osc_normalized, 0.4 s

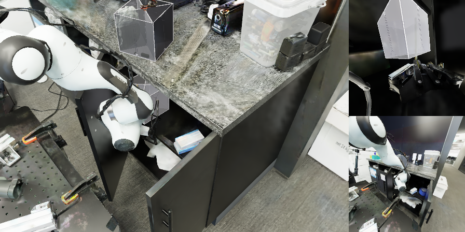R 725 233 180, 63 75 -18, -74 66 15, 7. Camera 261 -601 1028, 43 53 -73, 78 -62 0

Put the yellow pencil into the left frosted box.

[0.003, 0.001, -0.001, 0.006, -0.004, -0.001, 1.00]
